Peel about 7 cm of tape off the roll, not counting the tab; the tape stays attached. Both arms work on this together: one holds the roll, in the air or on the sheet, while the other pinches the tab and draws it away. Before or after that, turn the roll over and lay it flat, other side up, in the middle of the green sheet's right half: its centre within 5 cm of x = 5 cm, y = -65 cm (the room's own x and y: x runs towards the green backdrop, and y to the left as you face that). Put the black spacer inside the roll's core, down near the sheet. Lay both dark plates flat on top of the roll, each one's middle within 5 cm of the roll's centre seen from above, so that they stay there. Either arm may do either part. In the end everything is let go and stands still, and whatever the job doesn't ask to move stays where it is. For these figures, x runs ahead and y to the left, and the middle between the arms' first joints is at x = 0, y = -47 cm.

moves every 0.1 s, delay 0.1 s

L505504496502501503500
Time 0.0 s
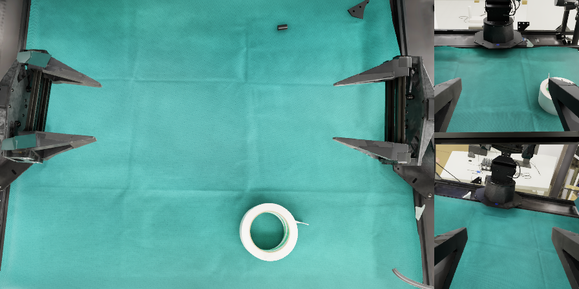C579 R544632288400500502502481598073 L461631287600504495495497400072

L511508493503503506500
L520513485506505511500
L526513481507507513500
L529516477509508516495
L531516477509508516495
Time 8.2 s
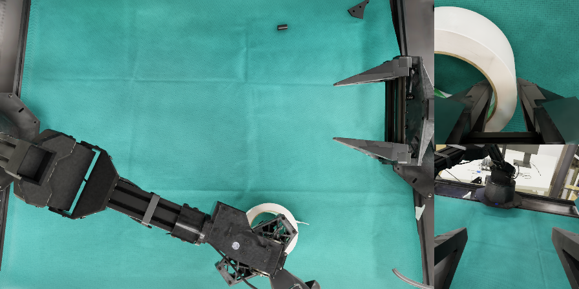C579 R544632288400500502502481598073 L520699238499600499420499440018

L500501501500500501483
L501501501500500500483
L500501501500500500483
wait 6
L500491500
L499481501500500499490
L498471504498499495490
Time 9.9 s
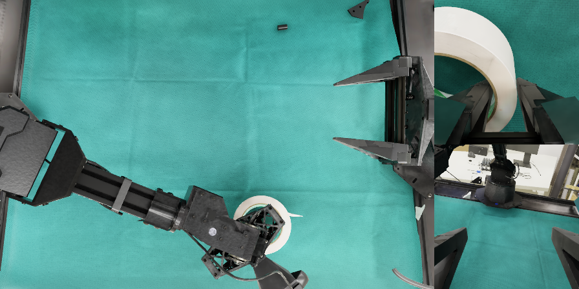C579 R544632288400500502502481598073 L516693241511599493421505438017

L496468521491496476490
L496469522491495476490
L495470520492495475490
L495470521492495475490
L495471521493495475490
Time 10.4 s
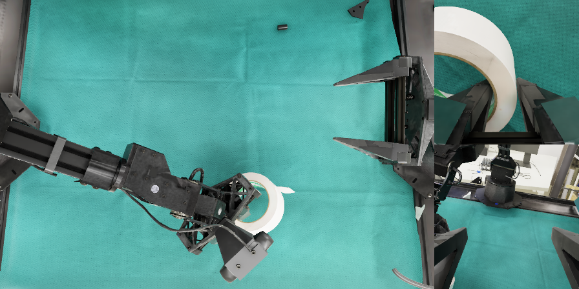C579 R544632288400500502502481598073 L512686250541590483430520432017

L495472522494495475490
R496503502498500500495 L495473523494494475490
R492507504495501500495 L494473522495494475490
R485512509492502500489 L494474523495494475490
R481517512490503500491 L494475522496495475490
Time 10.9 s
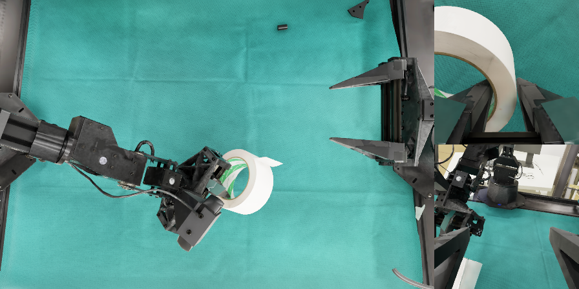C579 R542633287400500501501484599067 L507680259569570481444534424017

R478521515487503499486 L494475522497494475490
R476522515486502500490 L493476523497493475490
R475521516484501500485 L493476523497493475490
R475517515484500501489 L493477523498493476490
R483508511490500502494 L496481516499496483490
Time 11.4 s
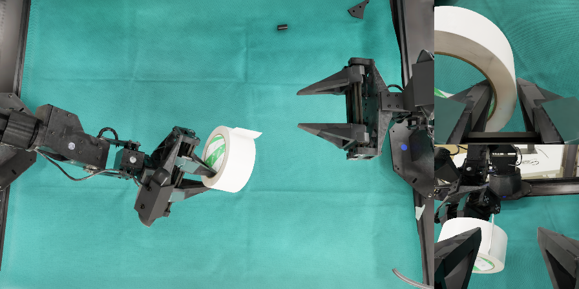C579 R532644292400503503503506600045 L503674268589543485464546419017

R485505511491500502491 L495482515500496484490
R485504509490500502492 L495483515500496483490
R486504511491501502495 L495483515500496484490
R489501508493500502494 L496487515500495486490
R491498507495500502495 L496493513501496488490
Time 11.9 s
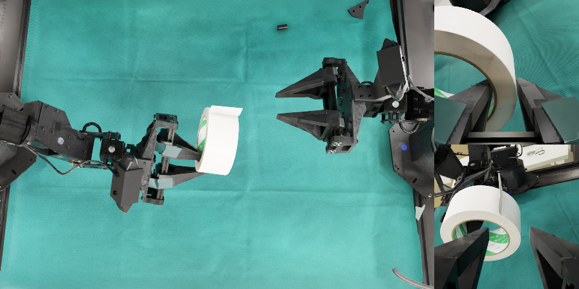C579 R526649295400504502503522598033 L500667274597521490480551417017

R493498507496500502500 L496495511501497490490
R494497506497501502500 L497496511501497491490
R496496506498501502500 L498498507501498494490
R498493505 L498498507501498494490
R499492504 L498498508501497493490
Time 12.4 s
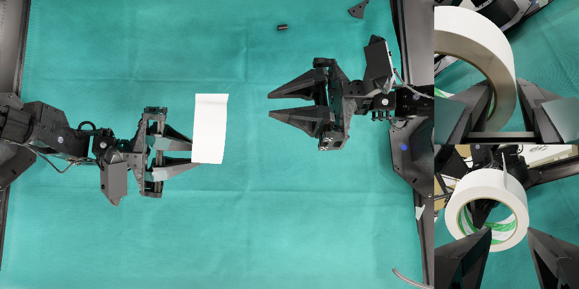C579 R523651296400505501502527596030 L498665277600508494491554416017

R499493504 L497497509502497493490
R499492504 L498498507501498495490
R499492504 L499500505
R500494503 L500502503
R501495502 L501502502
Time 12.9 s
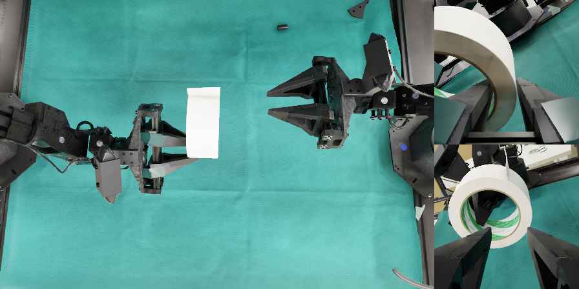C579 R523651297400504501502528596030 L498664279600501496496555416017

R500496500 L501502502
L501502502
L501501502
hold
hold
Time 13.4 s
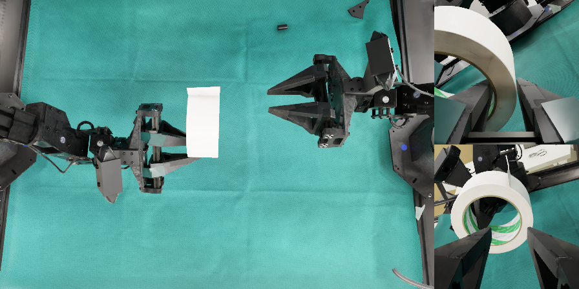C579 R523649297400503502502527596030 L498664280600501497497555417017

hold
hold
R491496502
R482491504
R470489506
R465490506499499499500
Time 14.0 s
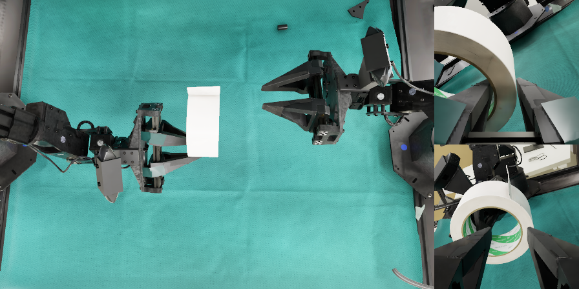C579 R519647299400502502502527596030 L498664280600501497497555417017

R469492504
R472495503
R475498500
R477499499
R480499496
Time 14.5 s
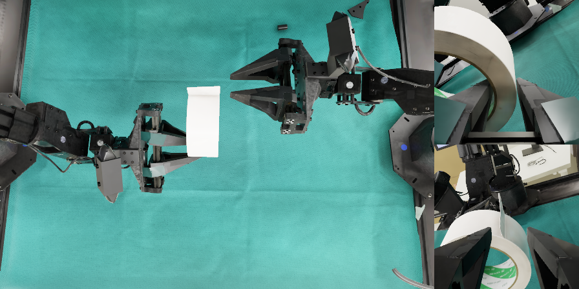C579 R507643302400502502503528596030 L498664280600501497497555417017

R484499496
R487500496
R489500496
R490501495
R490501495
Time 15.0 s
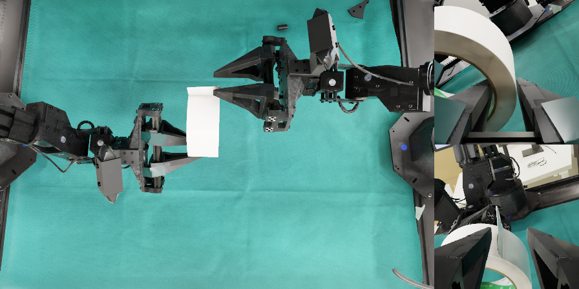C579 R501643302400502502503528596030 L498664280600501497497555417017

R491501495
R491501495
R494501495
R497500495
R499500495
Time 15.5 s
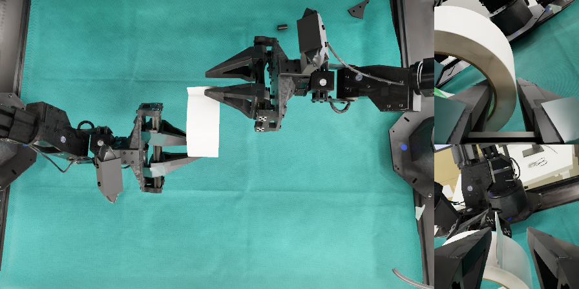C579 R498643302400502502503529596030 L498664280600501497497555417017

R499501495
R499500495500499500469
R499500495500499500469
R500500495500499500483
R499500498
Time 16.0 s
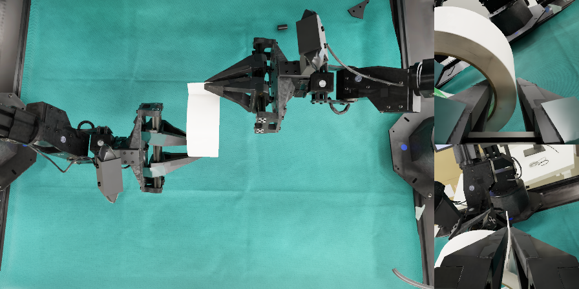C579 R497643301400502502502529596001 L498664280600501497497555417017

hold
hold
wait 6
R500499503496500500499
R500499505491500500499
R501499512485501500499
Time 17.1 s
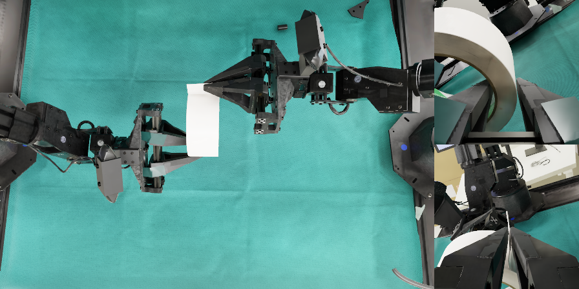C579 R497643301400502501502532595001 L498664280600501497497555417017

R501500517481501500499
R501502521479502500499
R501503523479502500499
R502503524479502501499
R502503525479502501499 L499501498
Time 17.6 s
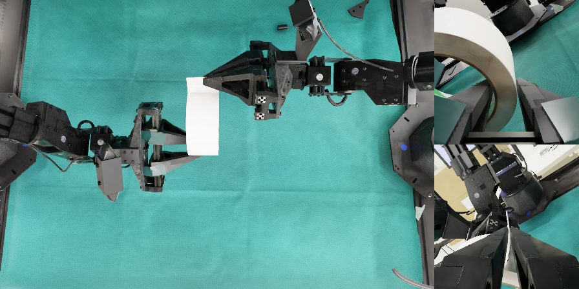C579 R497645304400504500502559581001 L498664281600501497498555417017

R502505526479502501499 L499501498
R502505529479503501499 L499501496
R503506532479504501499 L499502495
R504509534479504501499 L499501495
R504512531479503501499 L499501495
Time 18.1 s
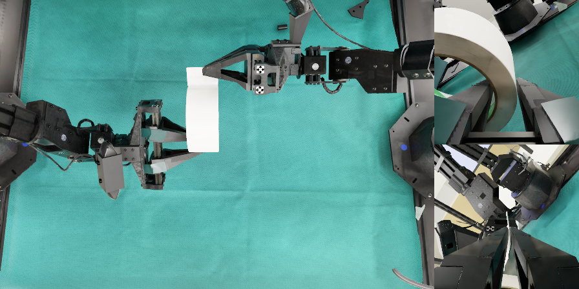C579 R497648310400503498502583556001 L498664282600501499498555416017

R503513529479503501499 L500500495
R503514528479504501499 L500500497
R504515527479504501499 L499500498
R505517527479504500499
R505519527479504500499
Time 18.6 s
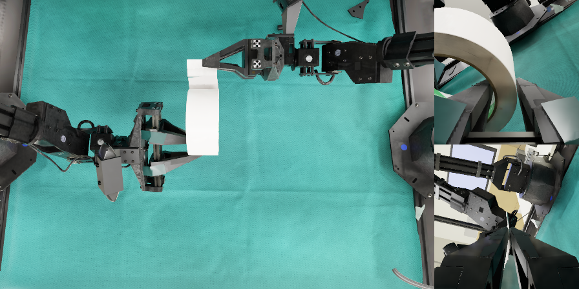C579 R496655316400503497502597526001 L498664280600501497497555417017

R505512523487504500499
R505511521489504500499
R505512519488504500499
R505513520488504500499
R505509519491504500499
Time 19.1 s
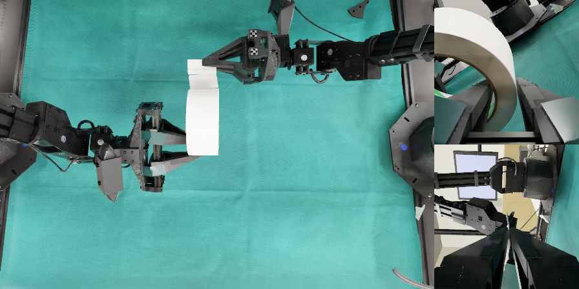C579 R496662319400503497503600504001 L498664280600501497497555417017

R506508518493504500499
R505508517493504500499
R506508517493504500499
R506508518492504500499
R506507518492505500499
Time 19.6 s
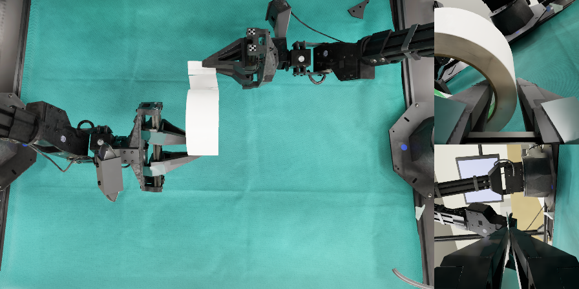C579 R496666320400502497503600492001 L498664280600501497497555417017

R506505517495505500499
R506503515498504500499
R506501515499504500499
R506500515499504500499
R506500516499504500499
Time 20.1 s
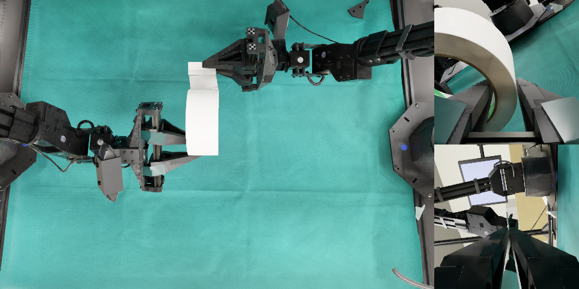C579 R496667320400502497502599488001 L498664280600501497497555417017

R506500516499504499499
R505499513499503500499
R503499508
R502499504
R502499503
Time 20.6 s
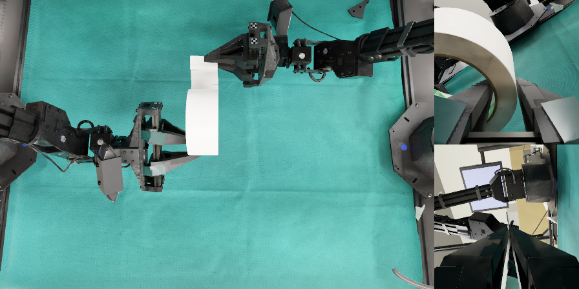C579 R497667323400502499502599487001 L498664281600501497497555416017

R502499503
R501499503
hold
hold
hold
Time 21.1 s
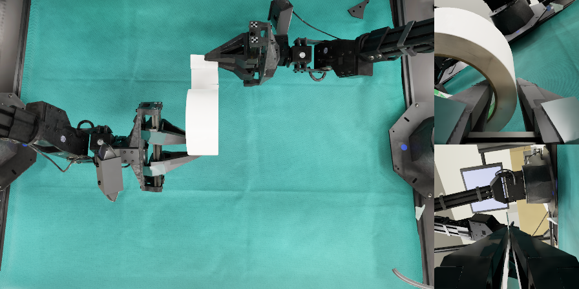C579 R497667323400502500502599486001 L498664281600501497497555416017

R501500503
R501501505499501500499
R501502505498500500499
R500503506497500500499
R499502504
R499503504
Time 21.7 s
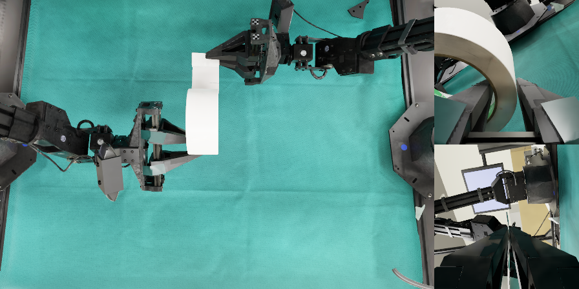C579 R498667324400502500502599484001 L498664281600501498497555416017

R498503503
R499503503
R499503503
R498502503
R499501503
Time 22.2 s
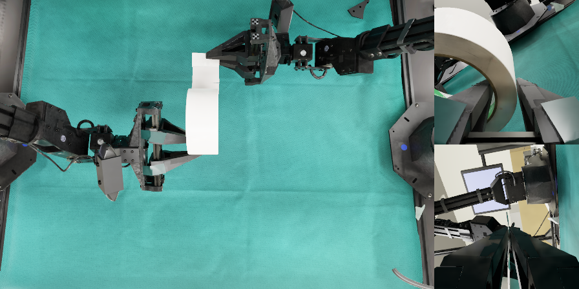C579 R498668325400502500502599483001 L498664281600501498497555416017

R499499503
hold
hold
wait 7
R500500499500500500540
R500500498500500500540
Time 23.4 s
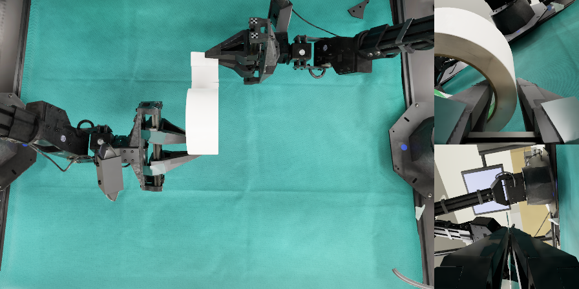C579 R498668326400502501502599483006 L498664280600501497497555417017

R506496487500499500530 L501501503
R509494468500495500510 L502500511500496500490
R517487454501493500500 L501501512500496501490
R521482448502492501500 L501501510500497501490
R515485453502492501500 L501500507
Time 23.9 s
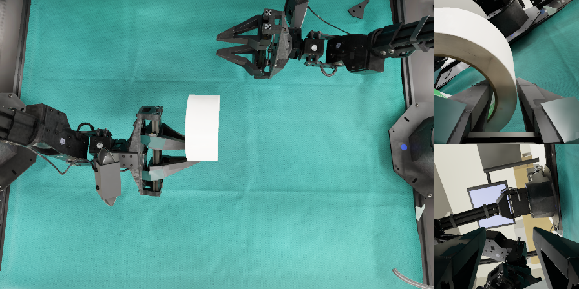C579 R504666329400503508501598481040 L497664279600501495495556417017

R513485450502493500500 L501499503
R513483445502493500500
R511485445502493500500
R507482440501493500500 L500498500
R505478435500493499500 L500497499
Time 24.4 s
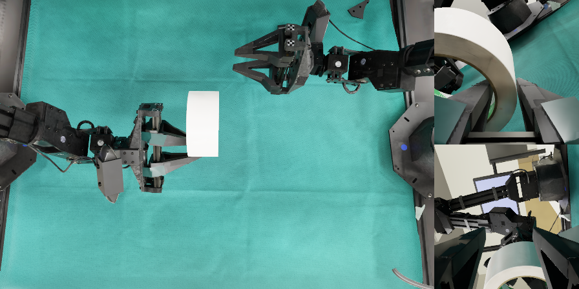C579 R511658318400501508499598482040 L498665280600502497496556417017

R503476430499492499500
R502477430499492499500
R502484440498492498500
R502487448498492498500
R503495462500493498500
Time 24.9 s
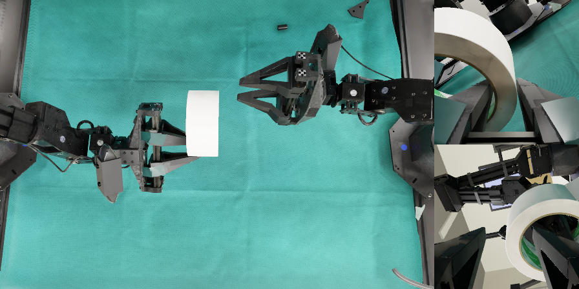C579 R511647300400501507499597478040 L498664280600502497496556417017

R502500470501493499500
R501503475502493499500
R501504476502493499500
R501504476503493499500
R502504476503493499500
